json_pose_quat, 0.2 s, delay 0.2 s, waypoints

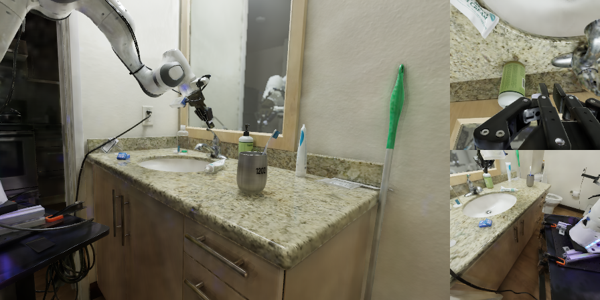R 680 -343 172, 44 -33 -84, 59 81 -1, 15. Camera -279 -832 203, 91 39 -13, 40 -92 3
{"arm": {"position": [0.680, -0.343, 0.172], "rotation": [0.271, 0.296, 0.911, -0.093], "gripper": 0.015}}

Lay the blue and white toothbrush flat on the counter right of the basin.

{"arm": {"position": [0.560, -0.434, 0.188], "rotation": [0.219, 0.432, 0.867, -0.112], "gripper": 0.038}}
